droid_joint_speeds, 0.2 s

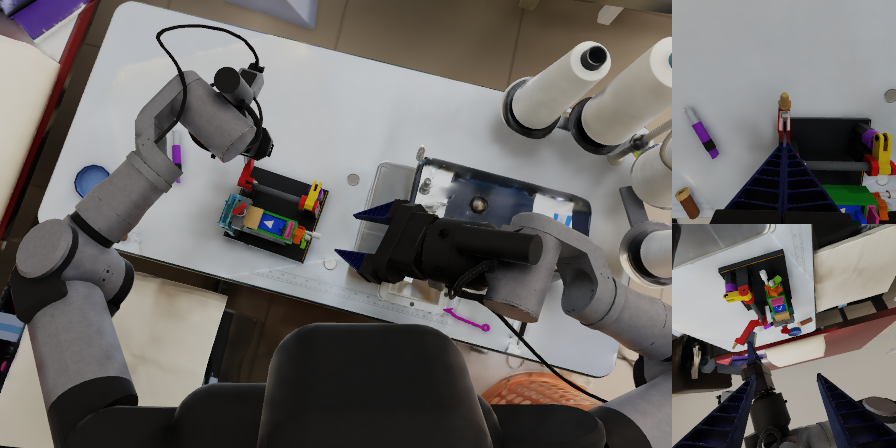R joints -27 -62 28 -141 -70 55 97, 289 -23 285, 22 68 -70, -87 45 17, 63. L joints -60 40 -45 -78 57 82 66, 479 160 142, 21 -7 -98, -33 -94 0, 3. Camera 145 -1 1159, 18 0 -98, 0 -100 0

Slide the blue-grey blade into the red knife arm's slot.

[0.00, 0.00, 0.00, 0.00, 0.00, 0.00, 0.00, 0.39, -0.02, 0.01, 0.01, -0.01, 0.01, 0.00, -0.01, 1.00]
